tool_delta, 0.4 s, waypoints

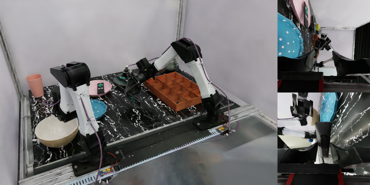R -65 618 1053, -82 28 -50, 5 90 43, 44. L -268 554 961, 30 1 96, -2 -100 2, 67. Camera 705, 0 51 86, 100 0 0

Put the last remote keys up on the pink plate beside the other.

R538455480517521512485 L445503548499499499501
